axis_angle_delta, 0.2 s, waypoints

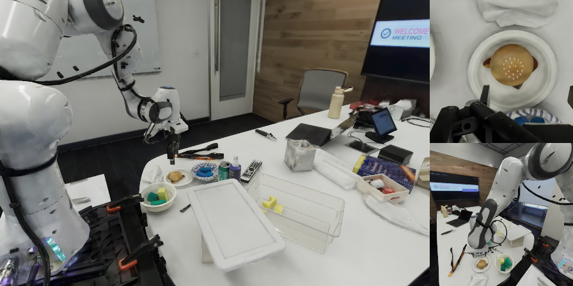R 445 368 108, 0 1 -100, 55 84 1, 88. Camera 138 -520 655, 46 77 -45, 86 -51 0

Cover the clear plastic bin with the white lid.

position: -1.2 -1.6 8.2; rotation: -0.17 0.04 -0.98 5.9
